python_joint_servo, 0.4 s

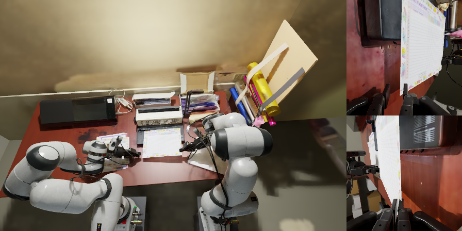R joints 4 16 -5 -145 70 113 -66, 362 -80 81, -14 86 -49, 0 -50 -87, 6. L joints -92 -38 124 -152 -33 138 57, 344 220 48, 6 -87 -48, 3 -48 88, 26. Camera -115 -10 1234, 55 -1 -83, -1 -100 1
right.servo_j([0.067, 0.281, -0.082, -2.538, 1.230, 1.972, -1.149])
right.gripper.move(0.006)
left.servo_j([-1.604, -0.662, 2.163, -2.652, -0.573, 2.400, 0.995])
left.gripper.move(0.026)

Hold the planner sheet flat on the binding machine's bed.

right.servo_j([0.075, 0.386, -0.069, -2.477, 1.277, 2.001, -1.217])
right.gripper.move(0.000)
left.servo_j([-1.629, -0.714, 2.147, -2.666, -0.589, 2.466, 0.979])
left.gripper.move(0.027)
